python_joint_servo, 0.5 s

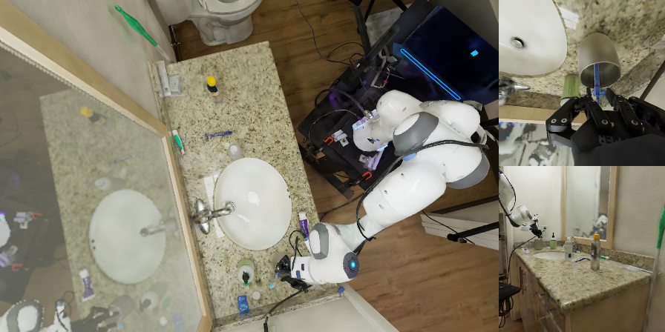R joints 11 23 -7 -113 -39 168 53, 736 71 132, 58 -12 -80, 21 98 0, 36. Camera 587 -242 1128, -7 -7 -100, -69 73 0
arm.servo_j([0.186, 0.410, -0.117, -1.967, -0.680, 2.935, 0.919])
arm.gripper.move(0.036)

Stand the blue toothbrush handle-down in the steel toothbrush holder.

arm.servo_j([0.161, 0.221, -0.051, -2.065, -0.606, 2.828, 0.840])
arm.gripper.move(0.044)
